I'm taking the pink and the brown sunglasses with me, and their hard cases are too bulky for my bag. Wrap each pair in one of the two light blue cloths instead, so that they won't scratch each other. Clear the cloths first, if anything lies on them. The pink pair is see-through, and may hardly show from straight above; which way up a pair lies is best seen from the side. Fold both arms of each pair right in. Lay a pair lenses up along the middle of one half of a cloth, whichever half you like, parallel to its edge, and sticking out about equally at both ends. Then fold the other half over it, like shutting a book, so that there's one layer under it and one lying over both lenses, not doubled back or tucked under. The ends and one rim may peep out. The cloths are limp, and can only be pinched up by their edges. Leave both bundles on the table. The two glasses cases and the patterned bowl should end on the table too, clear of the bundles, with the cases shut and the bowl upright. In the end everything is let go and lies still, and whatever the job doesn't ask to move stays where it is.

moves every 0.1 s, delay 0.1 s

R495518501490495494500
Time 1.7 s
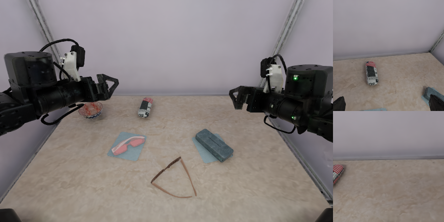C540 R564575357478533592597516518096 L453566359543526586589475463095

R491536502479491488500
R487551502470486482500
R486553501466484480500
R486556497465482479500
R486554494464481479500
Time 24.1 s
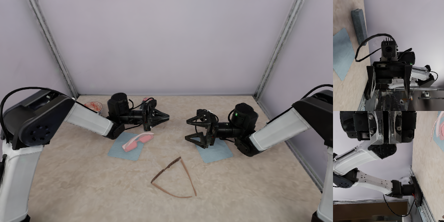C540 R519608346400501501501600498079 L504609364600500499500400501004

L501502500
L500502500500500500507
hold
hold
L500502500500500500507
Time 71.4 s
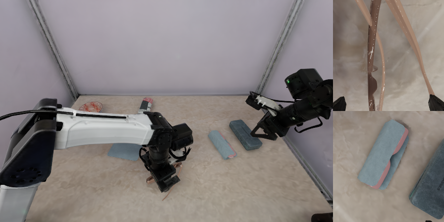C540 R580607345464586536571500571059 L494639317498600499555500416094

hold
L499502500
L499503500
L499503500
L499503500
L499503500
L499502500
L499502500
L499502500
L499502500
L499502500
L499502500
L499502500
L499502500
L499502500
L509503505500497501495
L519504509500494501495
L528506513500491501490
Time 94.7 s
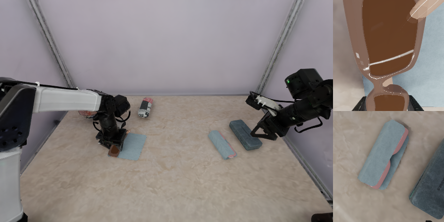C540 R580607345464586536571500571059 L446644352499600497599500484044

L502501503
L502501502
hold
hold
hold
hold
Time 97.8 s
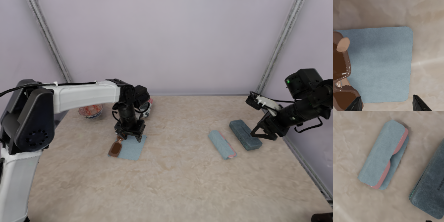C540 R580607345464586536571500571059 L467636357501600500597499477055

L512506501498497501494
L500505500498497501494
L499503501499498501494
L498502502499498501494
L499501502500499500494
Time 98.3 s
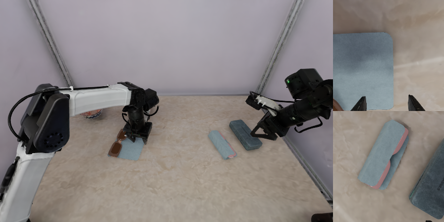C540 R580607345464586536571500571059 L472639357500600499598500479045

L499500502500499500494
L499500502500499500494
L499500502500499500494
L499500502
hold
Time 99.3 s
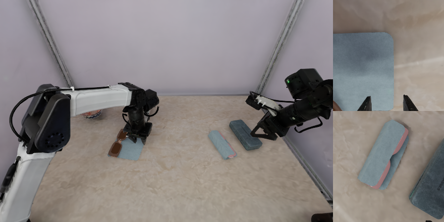C540 R580607345464586536571500571059 L472640357500600499598500479034

hold
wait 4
L499507499
L500514498
L500519498500499500500
L499523497
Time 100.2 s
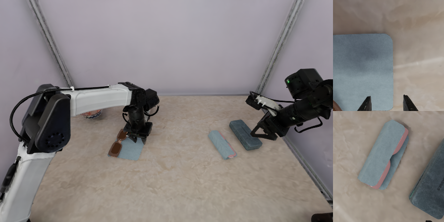C540 R580607345464586536571500571059 L473640357500600499598500479034

L499521498
L500517500
L501511501
L500508500
L499507499
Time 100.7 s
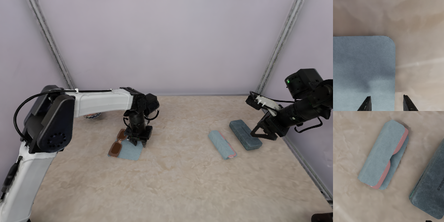C540 R580607345464586536571500571059 L472644357500600498598500480034

L498507498
L498506498
L498506497
L499505498499499501494
L500502499500499500494
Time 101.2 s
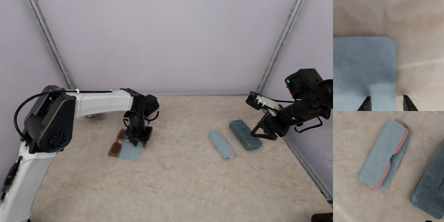C540 R580607345464586536571500571059 L472646357499600498598500480033

L500500501500499500488
L500500501500500500488
L500499500500500500488
L501499500500500500489
L501500500500500500491
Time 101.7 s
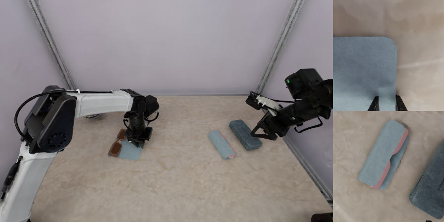C540 R580607345464586536571500571059 L472646357500600498598500481014

L500499500500500500493
L500500501500500500495
L500500501500500500495
L500500500500500500495
L501488500500500496504
L501475500499500493500
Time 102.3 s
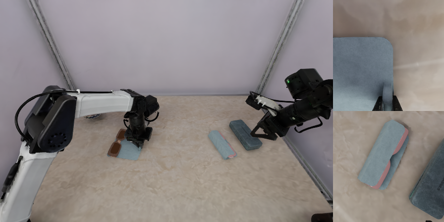C540 R580607345464586536571500571059 L472646357500600498598500481008

L496466501499500489500
L492456502498501486500
L483450505499501483500
L476450505499501482500
L471460502498502482500
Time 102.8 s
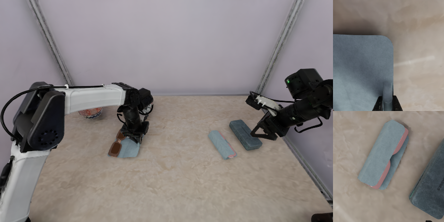C540 R580607345464586536571500571059 L470639358511599496598489483008

L470468501498503482500
L470477501498504481500
L470481502498504480500
L471485503499504479500
L472488505501504478500
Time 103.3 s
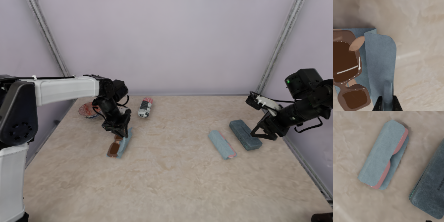C540 R580607345464586536571500571059 L456633360528595490595471487008

L475495504502505478500
L478499505502505478500
L485503505503505480500
L491507504504505482500
L498509502503505486500
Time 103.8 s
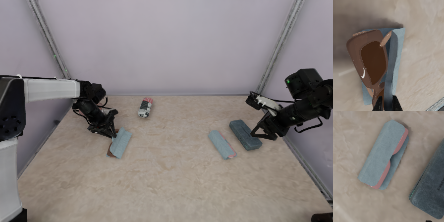C540 R580607345464586536571500571059 L444635361546588487587452490008

L502509500502504488500
L504505501502503491500
L503502499502503493500
L502499500502502494500
L502498499501502495500
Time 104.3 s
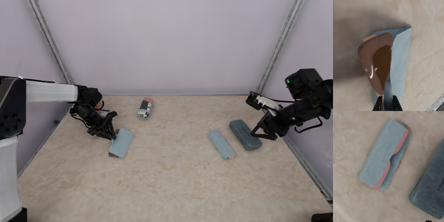C540 R580607345464586536571500571059 L443638362553584488583446486008

L501498499500501495500
L501498499500501496500
L501499499500501496500
hold
hold
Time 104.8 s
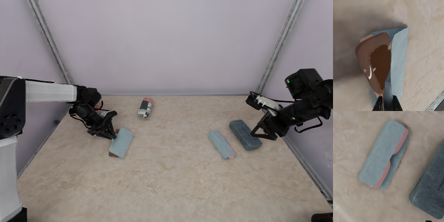C540 R580607345464586536571500571060 L444638362555582488581443485008

hold
hold
hold
hold
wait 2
L499500500500499501518
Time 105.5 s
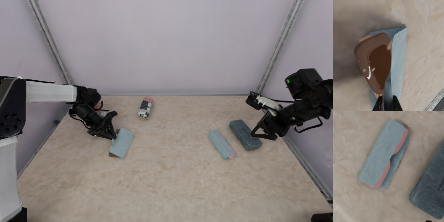C540 R580607345464586536571500571060 L444638362557581487580442485008

L499500500500499501518
L499500500500499501515
hold
hold
hold
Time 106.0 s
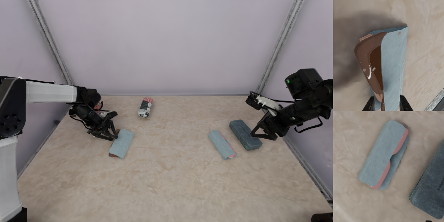C540 R580607345464586536571500571060 L444638362557581487580442485026

L495489501501500505500
L491479502502500509500
L488472503503500512500
L488464505504500513500
L490465504505501511500
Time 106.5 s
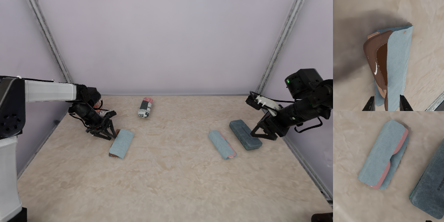C540 R580607345464586536571500571060 L442637362552585487584447486026

L492469502504501509500
L495477500503501506500
L497483499502500504500
L499485500503501503500
L500484501503501502500
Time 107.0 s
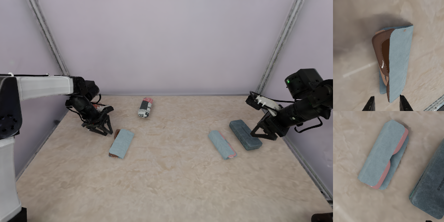C540 R580607345464586536571500571060 L439632363545588488587453486026

L500484501504501502500
L501484502504501502500
L501485502504501501500
L502489502503501501500
L502495500
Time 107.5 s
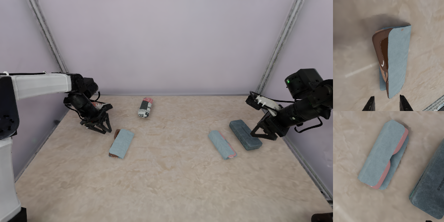C540 R580607345464586536571500571060 L438628363544589491588455484026

L502501499
L501503499
L500503500
L500503501
L500503501
L500503501
L500503501
L500503501
L500503501
L500503501
L500503501
L500502501
L500502501
L500502501
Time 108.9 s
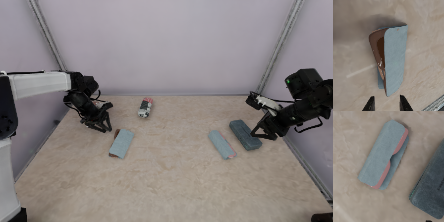C540 R580607345464586536571500571060 L439627363543590491588456483026

hold
hold
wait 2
L498501500504514502507
L496503500508528505507
L493505499511540507511
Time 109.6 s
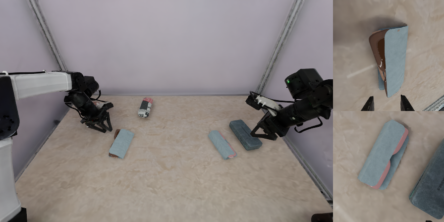C540 R580607345464586536571500571060 L439628364543590490588456479030

L492506494512548509507
L491507490511552511511
L490506490512554511507
L489506492512554512512
L487506492512554512508
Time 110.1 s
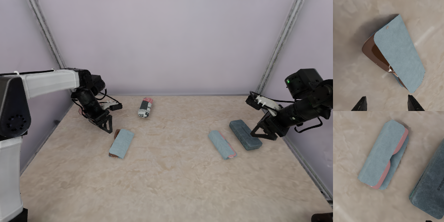C540 R580607345464586536571500571060 L437630365528595487567471432046

L487505494512554512512
L487505495512555512507
L488507495512552511511
L488509495511549511507
L489510496510541509507
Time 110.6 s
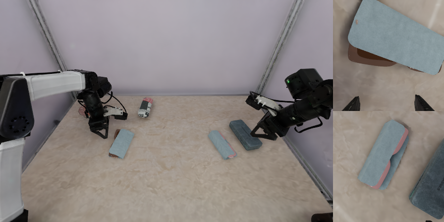C540 R580607345464586536571500571060 L434633365509599489518488402063

L491507500511535507500
L494509501510525504500
L495513501508517503500
L497516501506511502500
L499516501504507501500
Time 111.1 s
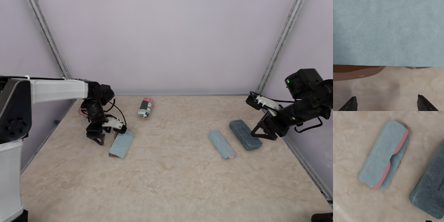C540 R580607345464586536571500571060 L432641364500600495487495401067

L499512500503505501500
L499510498502504501500
L499508496500503502500
L498506494499503502500
L498505493499503502500
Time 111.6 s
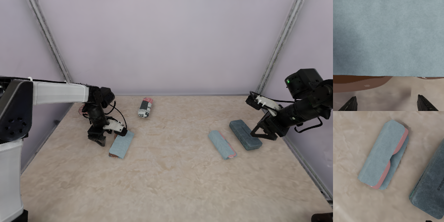C540 R580607345464586536571500571060 L432644366501600499484499401067

L498505493499503502500
L498505492498502502500
L498504491498502502500
L498503492498502502500
L498502494
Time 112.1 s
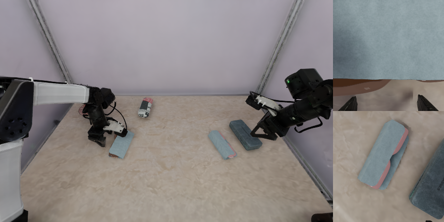C540 R580607345464586536571500571060 L432645365500600499483499402067

L499499498
L499498499
L499498500
L499498500
L500498499
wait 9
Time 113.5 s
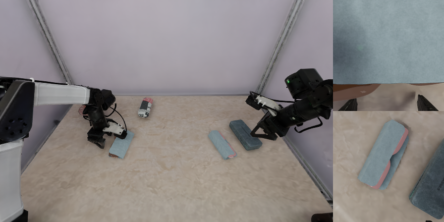C540 R580607345464586536571500571060 L432645364499600498481498402067

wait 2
L506498500
L512499499
L514499498
L514499499
L510499501
L508499503
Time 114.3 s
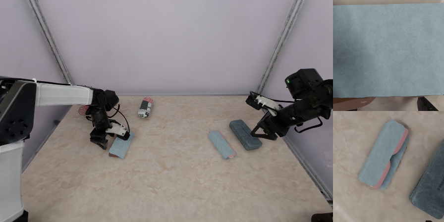C540 R580607345464586536571500571060 L435645362498600497480497402067

L508499503
L509499503
L510499504
L510499505
L508499505
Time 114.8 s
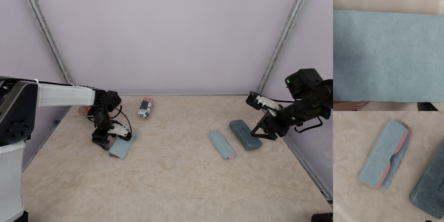C540 R580607345464586536571500571060 L437645361498600497480497402067

L506499506
L504500507
L503500507
L499499508
L494499508
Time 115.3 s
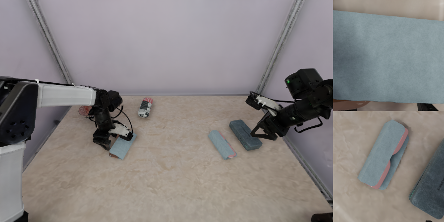C540 R580607345464586536571500571060 L439644362498600498481498402067

L490495506
L487490504
L488477504
L488465505
L490457505
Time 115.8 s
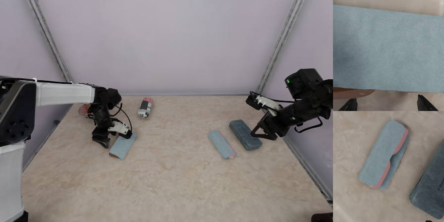C540 R580607345464586536571500571060 L437642362498600497481497402067

L491455503
L491464500
L490475497
L491487496
L492493498
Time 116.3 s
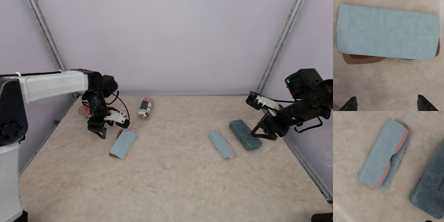C540 R580607345464586536571500571060 L437629364499600499481499402067

L493495501
L494495503
L494495504
L494495504
L495495504
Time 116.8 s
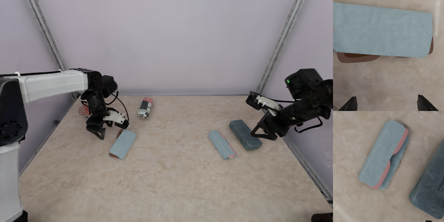C540 R580607345464586536571500571060 L436629363498600497481497402067

L497495503
L500496502
L501498500
hold
hold
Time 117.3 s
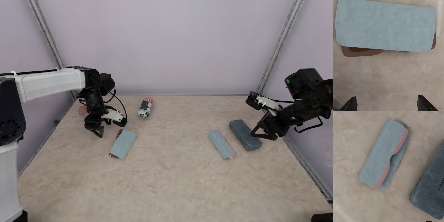C540 R580607345464586536571500571060 L435627364499600498481498402067

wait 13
L507503501501485501505
L514504504502471501505
L519505506504457502508
L524506509505451503505
L525508512506447504508
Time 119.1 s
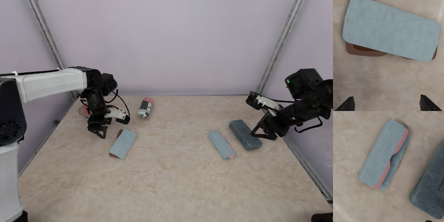C540 R580607345464586536571500571060 L438627363498600499504499400075

L524511515505445504505
L522515514504443505508
L521516513504442505506
L519515510504444505508
L518515508503446505505
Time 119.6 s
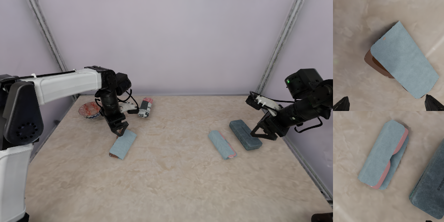C540 R580607345464586536571500571060 L448628367495600504561506421086

L514518507503452505506
L511521507502457505500
L506526505501467505500
L503528505501474505500
L500532505501484505500
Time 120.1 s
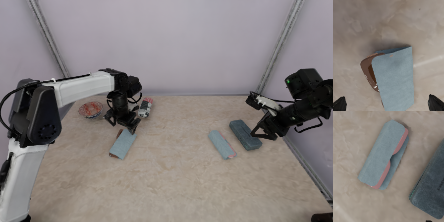C540 R580607345464586536571500571060 L454632368491600502591509460093

L498534505502490504500
L498536506502495503500
L497538504501497503500
L498531507502498503500
L498527507502499503500
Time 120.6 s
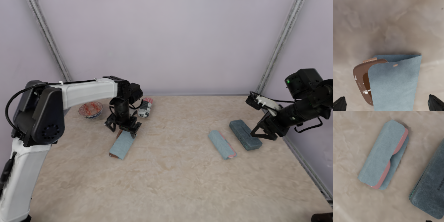C540 R580607345464586536571500571060 L453639368489599501595510469093

L498522506501499503500
L497520505501499503500
L497519504500499504495
L496519503500499504495
L496518503499499504491
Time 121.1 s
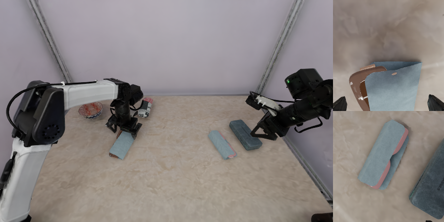C540 R580607345464586536571500571060 L454641369490599502595510470090

L496518503500499504495
L497516502499499503495
L498509502
L499502501
hold
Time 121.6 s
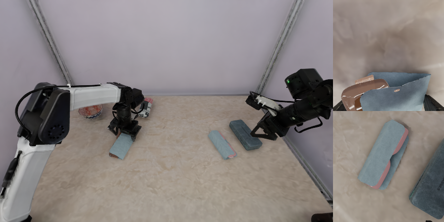C540 R580607345464586536571500571060 L453645369487599501595512470082

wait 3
L501500500
L501500500501500501493
L502500500501500501493
L503500500501500501491
L504500499500501500495
L504501498
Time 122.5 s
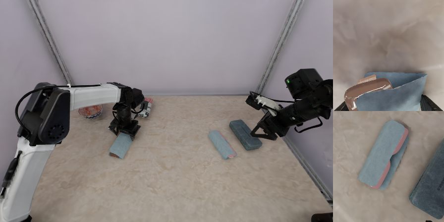C540 R580607345464586536571500571060 L453645370487599503595514471073

L504501498
L504501498
L504501498
L504501498
L503501498
L503500498
L502500499
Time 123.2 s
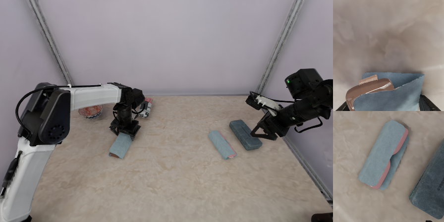C540 R580607345464586536571500571060 L453645370487599503595514471071

hold
hold
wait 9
L500499500500499500507
L500499500500499500507
L500499500500499500512
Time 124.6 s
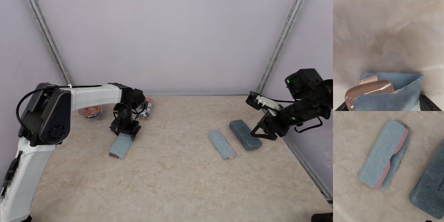C540 R580607345464586536571500571060 L454645369487599502595513470075

L500498500500499500508
L500498500500500500507
L500498500
hold
hold
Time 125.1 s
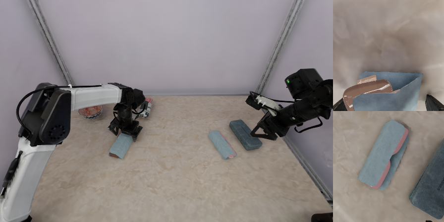C540 R580607345464586536571500571060 L454645369487599502595513470087

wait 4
L502487500
L503474500
L502463497501501499500
L500459493502502499500
L489458482504506496500
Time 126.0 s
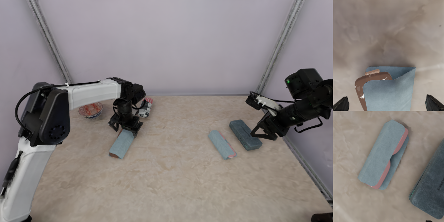C540 R580607345464586536571500571060 L455640370488599503595513470087

L481449478508511492500
L467443471515518486489
L460442472521523481489
L451448473524526477484
L449452477527529475491
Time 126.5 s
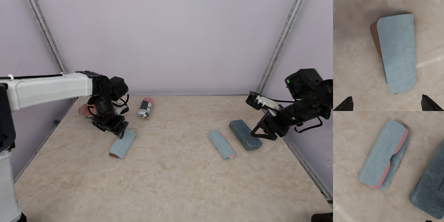C540 R580607345464586536571500571060 L443624356499599511590506457075

L457458481526530476488
L465463482525531478493
L480473488520527483494
L490483491516523488500
L501492495510517492500
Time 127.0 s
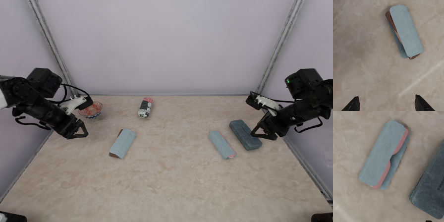C540 R580607345464586536571500571060 L423608346528591532577498437061

L506498499507512494500
L505499501505507496500
L503500502504504497500
L502500502504502497500
L501500503504501497500
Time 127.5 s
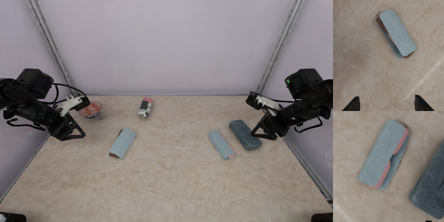C540 R580607345464586536571500571060 L424607345535588532569498428061

L501500502503501498500
L500498503503500499500
L501498503
L500499501
hold
